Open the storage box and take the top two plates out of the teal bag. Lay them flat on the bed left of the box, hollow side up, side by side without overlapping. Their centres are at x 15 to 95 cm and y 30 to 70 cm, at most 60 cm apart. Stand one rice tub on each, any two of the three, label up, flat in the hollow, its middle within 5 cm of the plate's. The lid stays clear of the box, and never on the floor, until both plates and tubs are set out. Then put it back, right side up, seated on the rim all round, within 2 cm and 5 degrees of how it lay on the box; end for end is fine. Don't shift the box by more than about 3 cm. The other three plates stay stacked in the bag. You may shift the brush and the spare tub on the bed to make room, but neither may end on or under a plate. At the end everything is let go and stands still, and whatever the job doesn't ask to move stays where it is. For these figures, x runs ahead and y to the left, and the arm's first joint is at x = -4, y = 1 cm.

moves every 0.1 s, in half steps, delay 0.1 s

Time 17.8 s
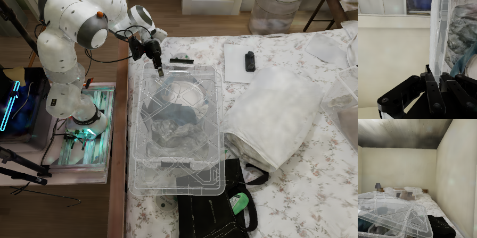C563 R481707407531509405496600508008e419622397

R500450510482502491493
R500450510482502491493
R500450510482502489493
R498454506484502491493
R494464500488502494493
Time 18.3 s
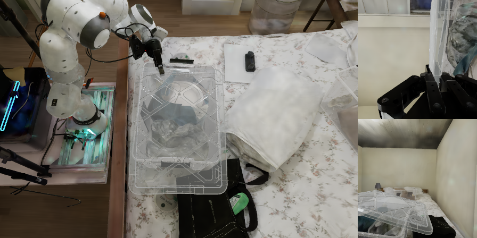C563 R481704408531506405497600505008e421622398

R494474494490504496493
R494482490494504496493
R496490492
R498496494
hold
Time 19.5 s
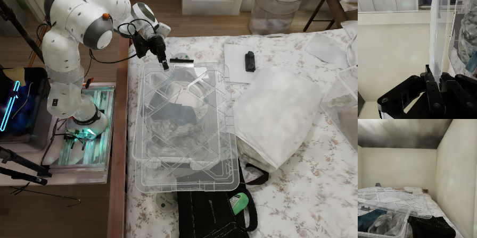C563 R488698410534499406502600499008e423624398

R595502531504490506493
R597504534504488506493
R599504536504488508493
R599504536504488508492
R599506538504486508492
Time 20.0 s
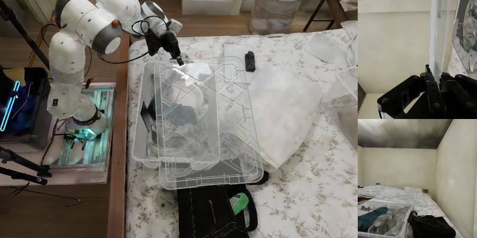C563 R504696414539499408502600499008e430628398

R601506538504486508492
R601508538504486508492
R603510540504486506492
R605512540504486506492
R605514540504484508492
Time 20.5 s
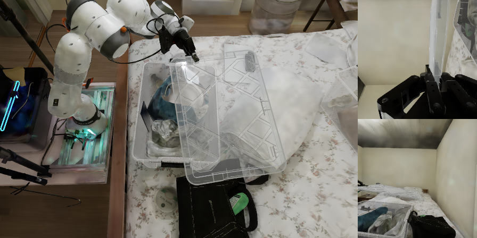C563 R521695418545499411502600500009e436632399

R605518540506484508492
R607520540506484508492
R605520542506484508492
R607524542506484508492
R606528544506484508492
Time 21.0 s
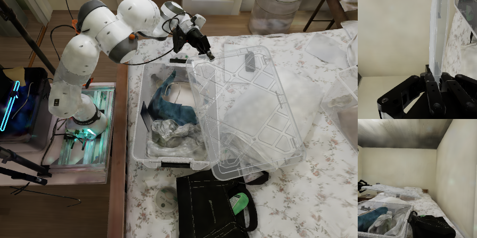C563 R539697423552502414500600502009e442638400

R607528542504484508492
R606532544504484508492
R608534544506484508492
R606534544506484508492
R606536544506484508492
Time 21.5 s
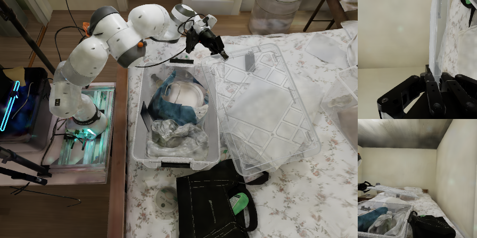C563 R555702428558505418497600505009e448646402

R608536544506484508492
R606536544506484508492
R608538546506484508492
R608538546506484506492
R608536546506484506492
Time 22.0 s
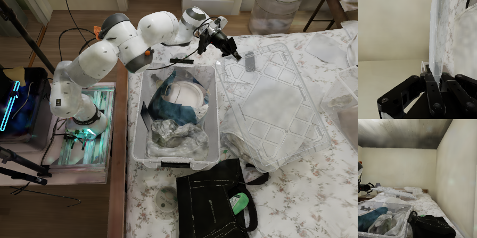C563 R570707432562510422494600508009e453655404

R606542546506484506492
R604546546506482508492
R600546544506484508492
R585552541506486508492
R569556536508488508492
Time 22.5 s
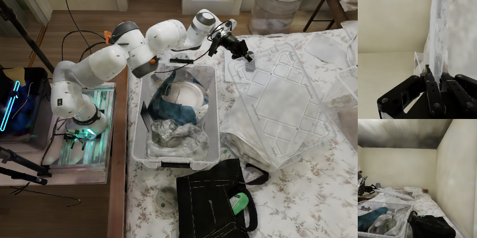C563 R585715436566515427490599511009e458668408

R549562534508488508492
R535566529510490508492
R525564529510490508492
R517562529510490508492
R511558532512492508492
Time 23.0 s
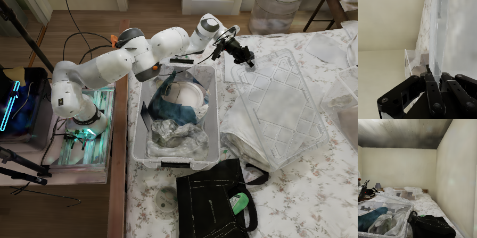C563 R591729438567522429484598515008e460679412

R507558534514492510493
R505558538518492513537
R503564538519492515537
R503568538525492519535
R501576536529492523526
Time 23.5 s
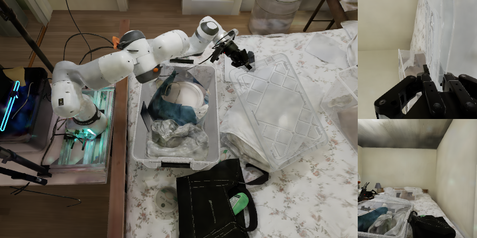C563 R590736440566526429481597518023e460682413

R499560538527492521517
R499542538521492517508
R490526544518490513500
R480518551516490513500
R470510557514490510500
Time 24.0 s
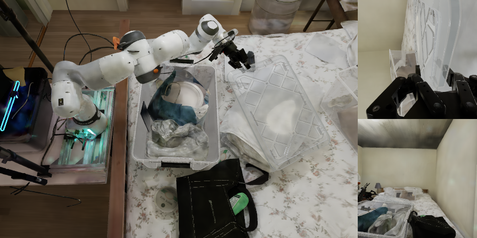C563 R588740443564534431476594525045e460683413

R462502561512492510500
R458486557513492514500
R456474552517494519500
R460452547529494529500
R465434541537492537500
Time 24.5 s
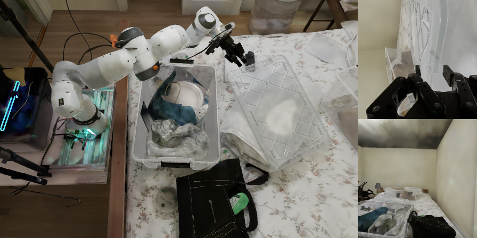C563 R584737450564539433473592528045e459680414

R471434533537492537500
R477442527533490533500
R483472523523490523500
R487500522515492515500
R491518522512492508500
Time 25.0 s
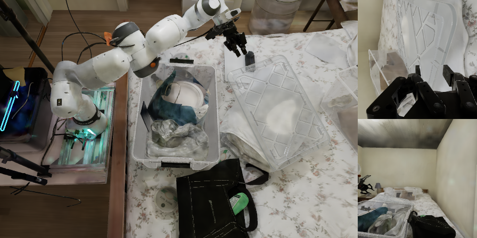C563 R580723453555560442458580543045e458670410

R491524522510492508500
R493522522510492506500
R493520520510492506500
R497514518508492504500
R501508514506494502500
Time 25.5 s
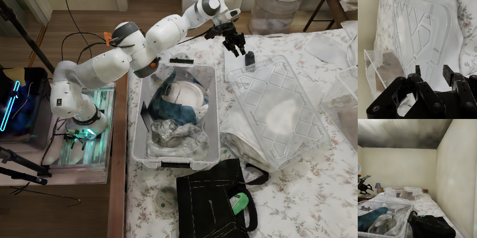C563 R578725455553563443456578544045e458669410

R504500508504496500500
R504496504
R502494502
R500494500
hold
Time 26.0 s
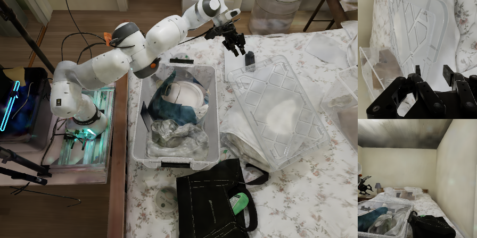C563 R578726456554565446454576545045e458669409

hold
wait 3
R498500500e500498500
R494500500502502500500e498494500
R484500501506506502500e494484500
R474498501510510502500e490472500
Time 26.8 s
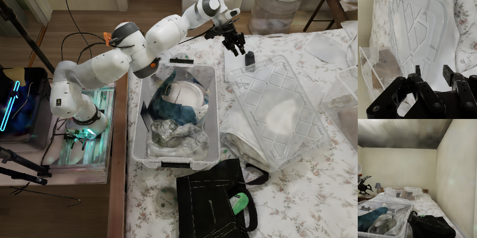C563 R578726456554565446453576546045e458668408

R464494501512514500500e484462499
R454490498516520499500e480450499
R444488496518526499500e474442497
R436486488520532499500e470434497
R433482480522538499500e464428495
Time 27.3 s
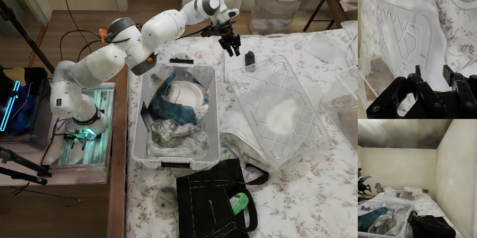C563 R570727455544573449454568558045e455661407

R427478473526544499500e458422492
R425472467528550497500e452418488
R421464463530556497500e446414486
R419458461532560495500e441414484
R419454463534566495500e437414484
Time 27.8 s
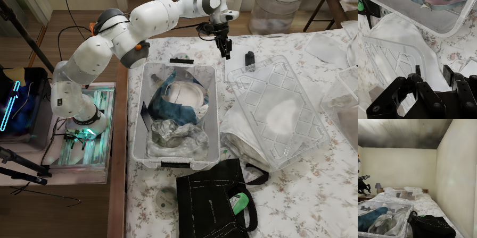C563 R557724449526585453473553580045e449649405

R421450467534568495500e433416482
R423444471536570495500e429420481
R429442479538570493500e427424479
R432438486538570493500e427428477
R438438492538566495500e427436477
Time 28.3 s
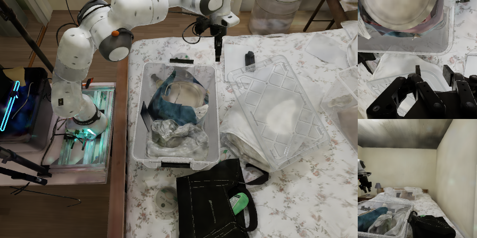C563 R546715440508594467509532594045e440636401

R446438498536562495500e431444479
R454442504534556497500e435452484
R460448511530550497500e442460486
R465456517526542497500e450468488
R473468521520532497500e460476493
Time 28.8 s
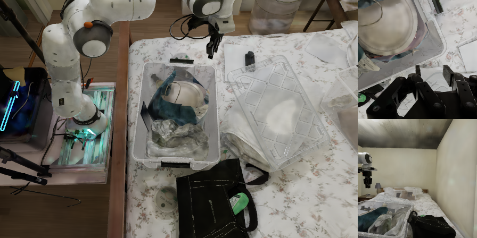C563 R538702434499600492550507587045e428626395

R479480525512520498500e472484499
R483494529506510498500e486492503
R489502534
R491506534
R493506534
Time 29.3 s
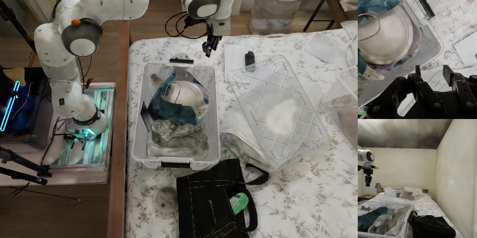C563 R536697433500600500560500580045e423623393

R495504534
R495502530
R499500520
R502500508
R504500498
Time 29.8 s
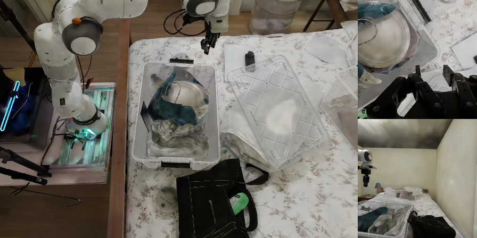C563 R534698438500600500560500580045e423623394

R506500494
R506500494
R506500494
R506500496
R504500496
R504500498
hold
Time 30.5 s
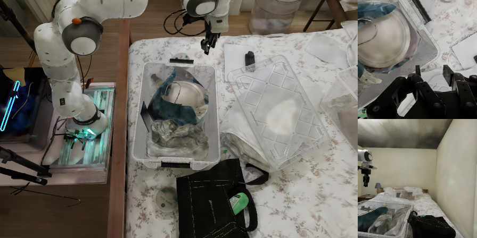C563 R534698437500600500560500580045e423623394

hold
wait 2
R490526494500504496500
R479552483498510492500
R467570477498512490500
R449580468496514490500
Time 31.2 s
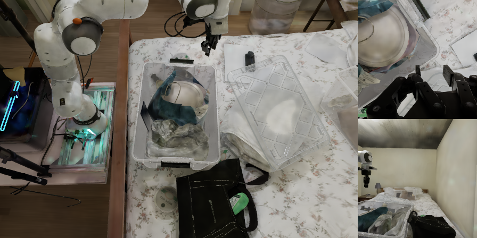C563 R536702437503600500561499579045e422622394

R437578464496514488500
R431574460497516486500
R429574457497516486500
R427576457497516486500
R429576457499516486500
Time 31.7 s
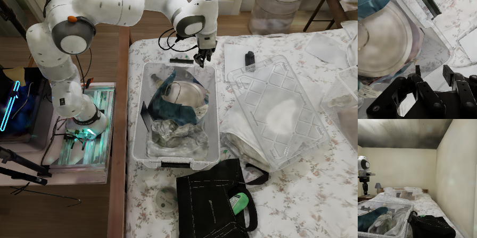C563 R531716434509600497567496575045e417620392

R435580460498514488500
R441582462498514488500
R447582464498512490500
R457586470498510492500
R465588477500508494500
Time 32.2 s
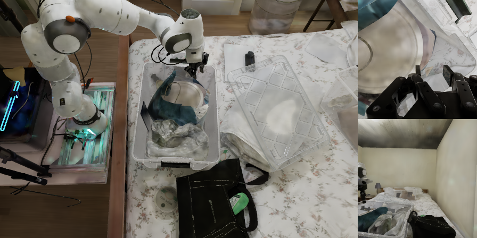C563 R523734429517598495572492569045e414618391

R475590481500506496500
R483588485
R488580488
R492568490
R494554490
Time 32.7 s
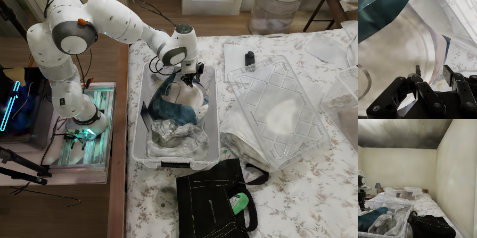C563 R520750427518598494573490568045e418620392

R494542490
R496534490
R496528490
R496524490
R496522490
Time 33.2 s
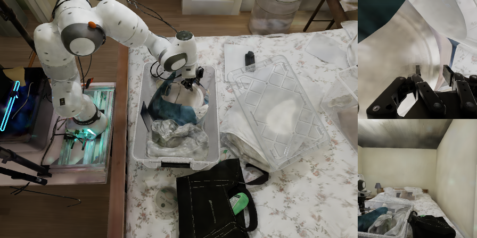C563 R520756427518598495573490568045e423623393

R498522492
R498522492
R498516492
R498510492
R498506492
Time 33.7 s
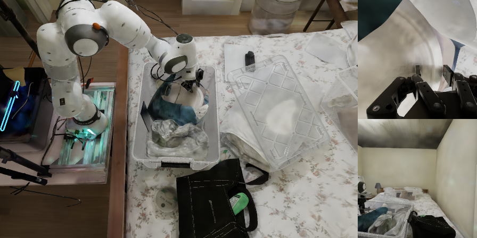C563 R521760427518598495573490568045e425624394

R498506492
R496506492
R496506494
R496504496
R494504496
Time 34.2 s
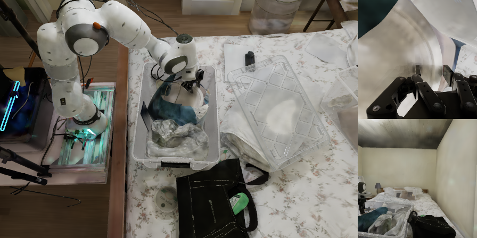C563 R521760426519598494574490567045e425624394

R494502496
R494502496
R494502498
R496500498
R496500498
R496500498
R496500498
R496500498
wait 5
R498498498500500500460
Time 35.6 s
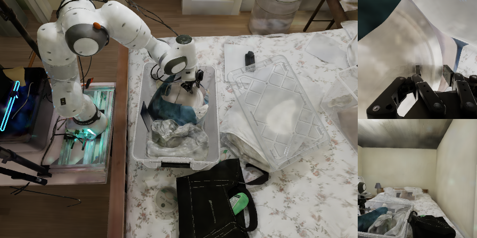C563 R521761426519598494574490567045e425624395

R498498498500500500460
R498498500500500500460
R500500500500500500465
R500500500500500500466
R500500500500500500466
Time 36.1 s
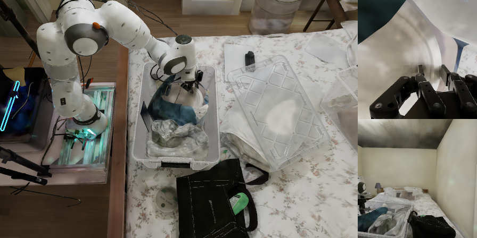C563 R520761425519598494574490567035e424624394

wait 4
R502490504502498498490
R504482506
R506470508504498494490
R510462510506498494490
R510454510502500500490
R510448510496500508490
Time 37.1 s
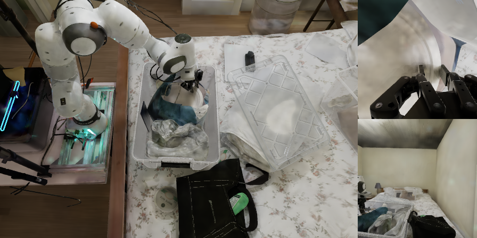C563 R520758426520598495574489567033e423623394

R508444510485502519469
R512438512479504527470
R515436517475506531472
R517438521473508533475
R519440525473508533477
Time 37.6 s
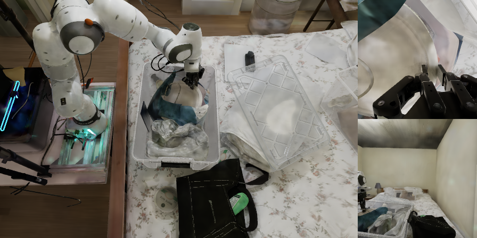C563 R519750424507598482575507566023e422622395

R523442527475510533479
R525424527481508525480
R527406527489506518480
R523380527496504510490
R517358527
